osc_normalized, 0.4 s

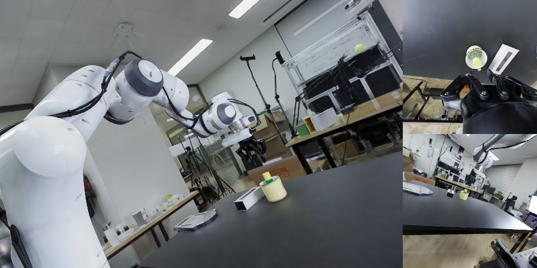R 799 124 177, 20 5 -98, -16 99 2, 43. Camera -72 -465 333, 72 69 7, 64 -63 -44

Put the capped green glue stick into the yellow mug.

[-0.003, 0.000, 0.003, 0.000, 0.000, 0.000, 0.00]
